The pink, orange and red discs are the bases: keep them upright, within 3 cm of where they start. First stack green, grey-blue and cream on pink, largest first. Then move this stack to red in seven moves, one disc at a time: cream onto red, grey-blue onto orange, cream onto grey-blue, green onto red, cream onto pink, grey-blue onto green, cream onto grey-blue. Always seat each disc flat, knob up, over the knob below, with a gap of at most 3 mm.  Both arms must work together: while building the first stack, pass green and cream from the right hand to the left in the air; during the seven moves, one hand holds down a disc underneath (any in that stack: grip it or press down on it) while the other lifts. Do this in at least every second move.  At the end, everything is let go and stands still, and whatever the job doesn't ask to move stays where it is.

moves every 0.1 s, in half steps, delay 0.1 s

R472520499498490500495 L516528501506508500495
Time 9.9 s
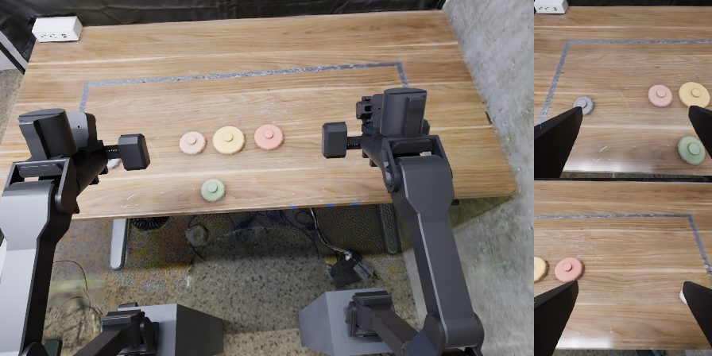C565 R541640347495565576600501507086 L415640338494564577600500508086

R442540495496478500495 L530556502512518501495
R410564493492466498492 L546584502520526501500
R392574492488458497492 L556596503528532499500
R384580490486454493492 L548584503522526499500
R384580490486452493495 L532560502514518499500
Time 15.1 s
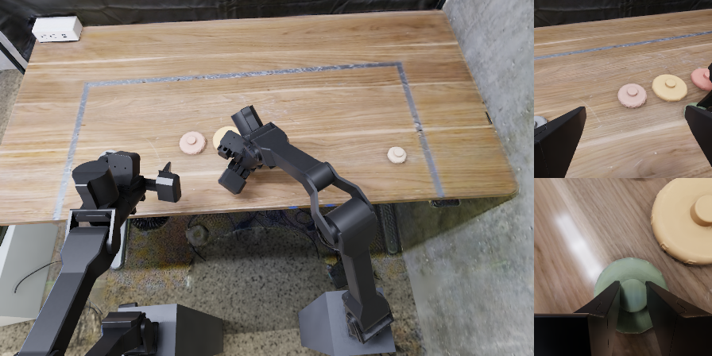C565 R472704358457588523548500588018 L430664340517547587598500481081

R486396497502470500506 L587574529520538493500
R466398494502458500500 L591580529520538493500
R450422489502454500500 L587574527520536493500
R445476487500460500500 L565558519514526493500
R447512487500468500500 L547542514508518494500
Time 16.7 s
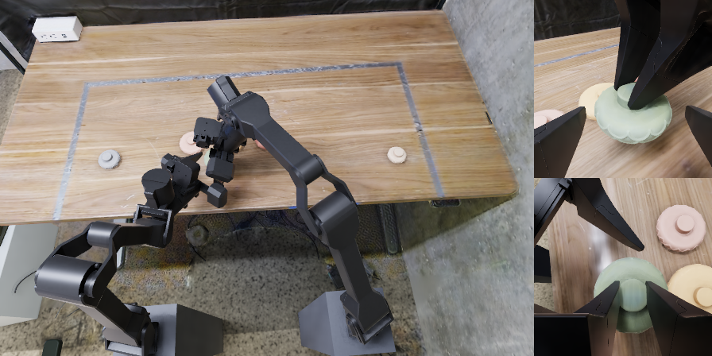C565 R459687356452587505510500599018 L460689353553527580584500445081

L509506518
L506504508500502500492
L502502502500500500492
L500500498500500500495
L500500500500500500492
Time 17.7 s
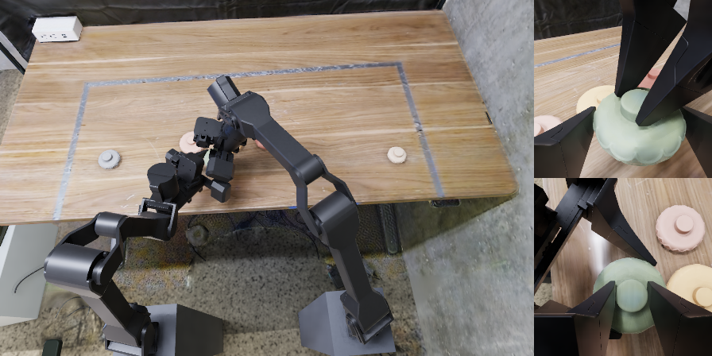C565 R459686356451587505510500599032 L461690357553528580583500445063

L500498500500500500506
R514480499
R528462495500504500500
R560474501500512500500 L481508519500494500500
R584496506500520500500 L464514540500486500500
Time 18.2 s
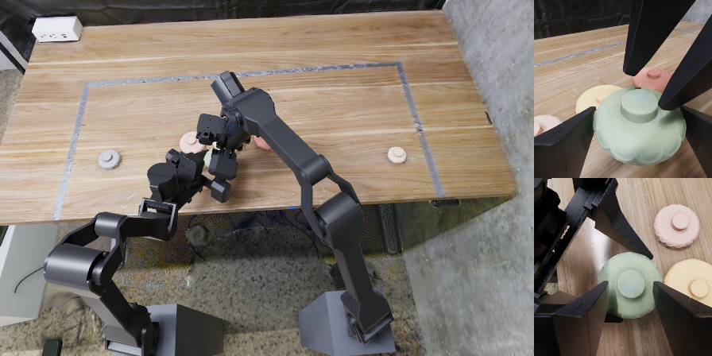C565 R464681355451587506513500599036 L460691357552528581584500446063

R610518510498528498500 L440520567500476500500
R618522510500532498500 L426528580500470500500
R622524510500532500500 L422528582502468500500
R624524510500534500500 L424528578502470500500
R618522510500534500500 L445522557500480500500
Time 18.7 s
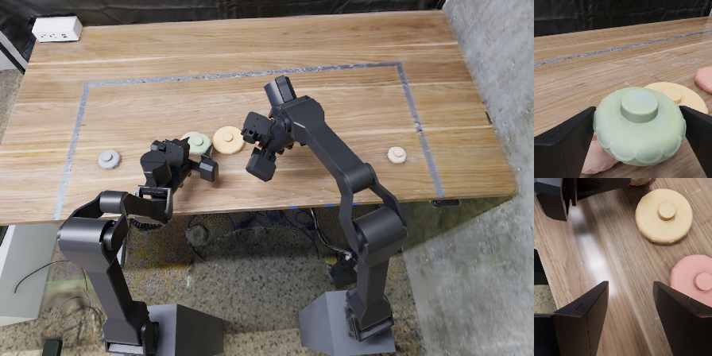C565 R490685358455587517536500593036 L445697374534528590593501465063

R608518510502532500500 L464520538500488500500
R584516506500524500500 L485510517
R560512503500518500500 L494504506
R528506501500508500500
R510504501
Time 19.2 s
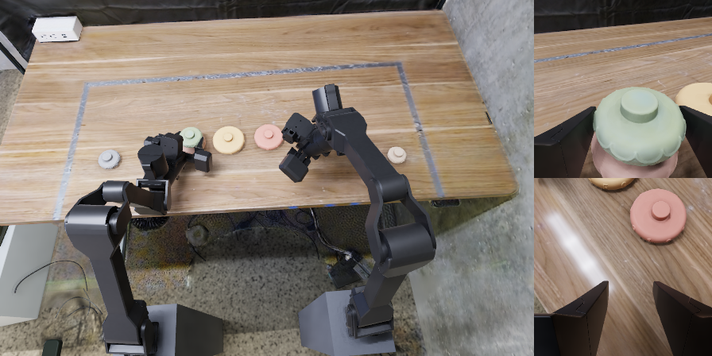C565 R511689359459587527556500583036 L439700380527528592596501472063

hold
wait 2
R530504502500510500500 L498508502
R558508503500520500500 L496518502
R598514503500534500500 L498520500
R618514504500542500500 L498518500
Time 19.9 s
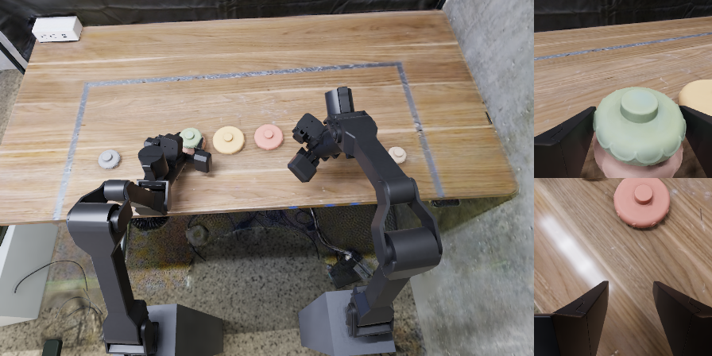C565 R519690360462587531563500578036 L438702380527528592596501472063

R628516505500548500500 L500510502
R628516505500550500500 L500508502
R626516503500550500500 L500504500500500500518
R626514503500548500500 L500502500500500500518
R628514503500546500500 L500502498498500500511
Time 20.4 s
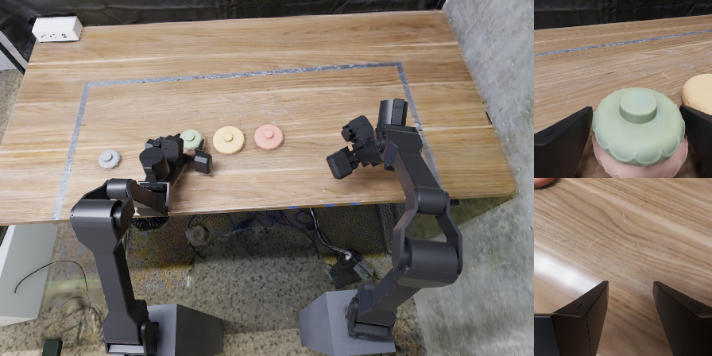C565 R554694361480587545591500542036 L438704380527527593596501472083

R626514503500546500500 L498504498
R622514502500542500500 L490494465500498500500
R616512504500538500500 L479482433500496500500
R588510503500528502500 L468490392494492502495
R564506501500520500500 L465496372488490501495
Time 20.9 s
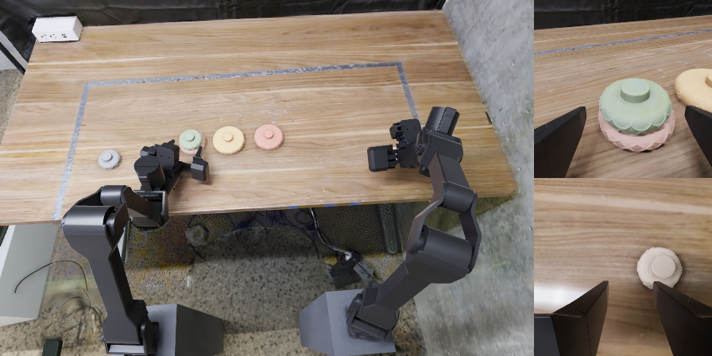C565 R583697361496587549600500509036 L435701369524528593597500474078

R530504502500508500500 L441502373482482503492
R510500501 L418498386480476503492
L388496416478466503495
L373494441476460501493
L361490483476460501492
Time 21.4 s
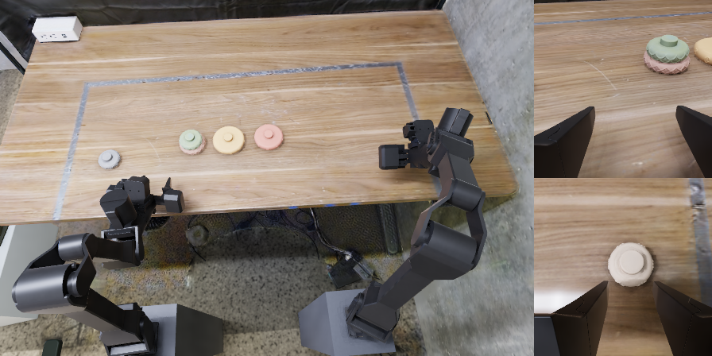C565 R587698362498587549600500505036 L416700345505542591600500494063

L359490511478462499492
L375486552482472499492
L392488576484480497492
L424492572488488497496
L447496553492492498492
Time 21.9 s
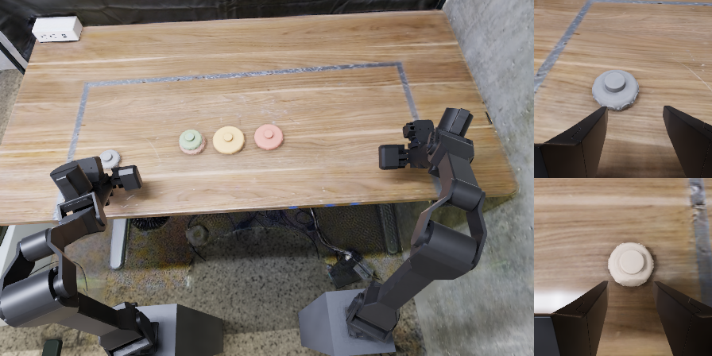C565 R587698362498587549600500505036 L385697354484556581598500520043

L477502525496498500495
L492502508498500500505
L500504498
hold
hold
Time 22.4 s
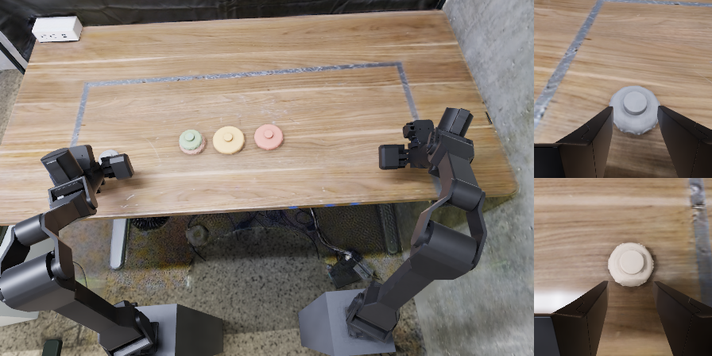C565 R587698362498587549600500505036 L380697359482559579597500522036

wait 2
L499516514
L497530528
L496532532500502500500
L495526528
L495518520500502500496
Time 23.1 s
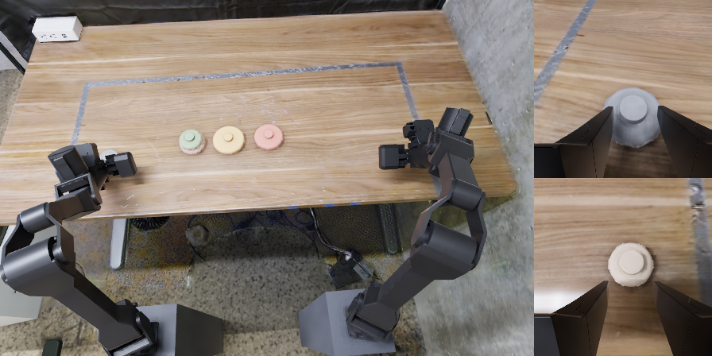C565 R587697362498587549600500505036 L380702363483559579598500521036

L499512514
L500506506500500500492
L500504502500500500492
L500500500500500500495
L500500500500500500492
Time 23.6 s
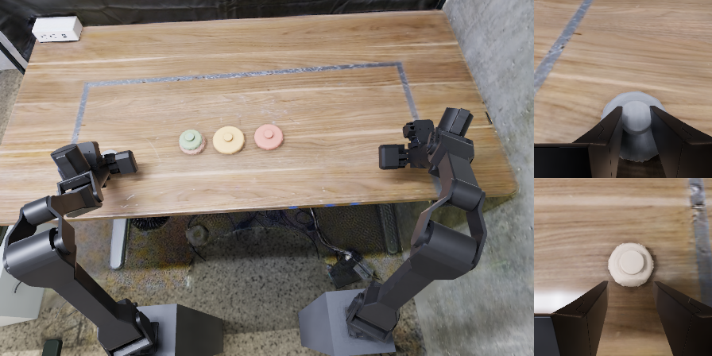C565 R587697362498587549600500505036 L379705366483559579598500521022

L500500500500500500492
L500500500500500500492
L502488500500500500492
L502472500500500500495
L526450505500506500495
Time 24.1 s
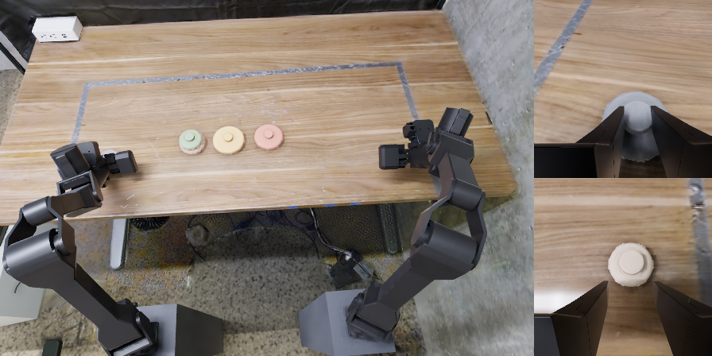C565 R587697362498587549600500505036 L379704366484559579598500521018

L549434513500512500506
L587436521500520502500
L605442524502524500500
L621464524502530500500
L623480526500530500500
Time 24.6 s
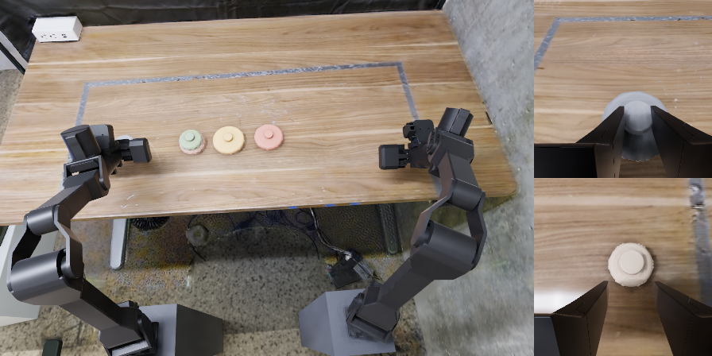C565 R587698362498587549600500505036 L398690370495559581600500506018

L627492529500530500500
L627498529500530500500
L619508528500528500500
L615510526502526500500
L585516518502518500500
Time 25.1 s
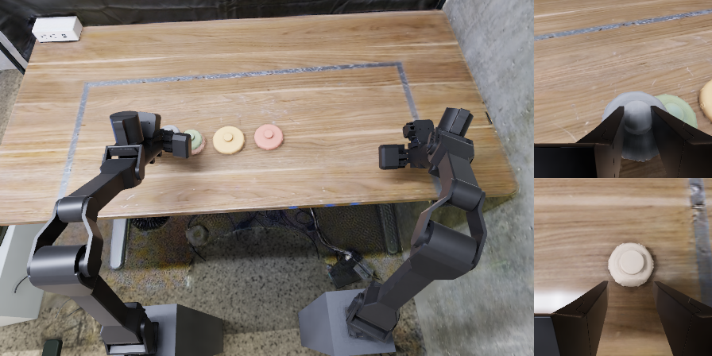C565 R587698362498587549600500505036 L431690377518559579598500479018

L555518513500512500500
L522510507
L506502502
hold
L500496502
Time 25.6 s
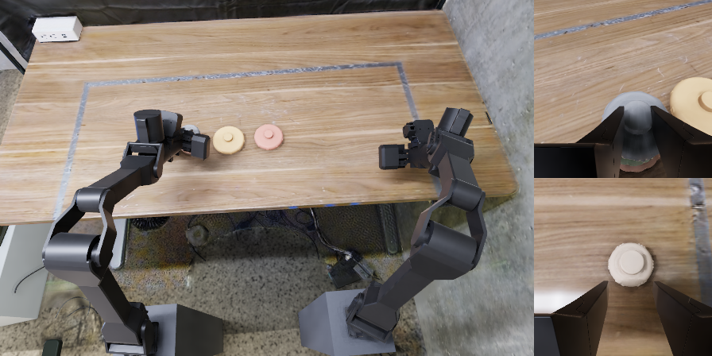C565 R587698362498587549600500505036 L438692379522559578596500473018

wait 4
R501516516 L498508500
R504530534 L498514502502498500500
R502534536502498500500 L500518500
R500528530 L500518500
R501518520500498500496 L500514500
R501512516 L500510498
